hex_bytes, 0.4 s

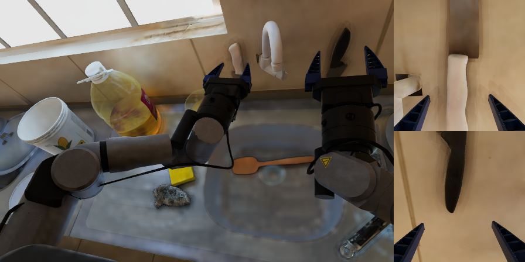R 191 447 442, 23 -8 97, -97 4 23, 85. L -50 510 549, 33 16 93, -94 -1 33, 70. Camera 829, -25 80 55, 95 30 0

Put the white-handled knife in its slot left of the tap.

80080080080080080028D6A57AE5417E9800804288
